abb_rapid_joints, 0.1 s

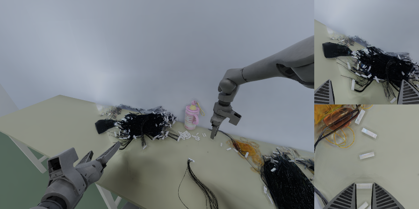R joints 39 -29 -148 -65 -99 45 -41, 426 -341 36, 0 0 -100, -73 69 0, 28. L joints 141 -18 -9 -168 -18 32 -12, 214 250 176, 93 -2 -36, 11 -94 33, 119. Base. Camera -118 25 589, 86 0 -50, 0 -100 0
T_ROB_R: MoveAbsJ [38.9,-29.4,-148.5,-64.7,-98.8,45.5,-40.8], vmax, fine, tool0;
T_ROB_R: g_MoveTo 27.7;
T_ROB_L: MoveAbsJ [141.5,-17.6,-9.1,-168.0,-17.9,31.6,-11.8], vmax, fine, tool0;
T_ROB_L: g_MoveTo 118.7;
Set_base [0.0,0.0,0.0];

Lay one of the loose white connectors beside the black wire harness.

T_ROB_R: MoveAbsJ [39.9,-30.0,-148.5,-67.4,-98.5,46.2,-38.6], vmax, fine, tool0;
T_ROB_R: g_MoveTo 23.5;
Set_base [0.1,0.0,0.0];
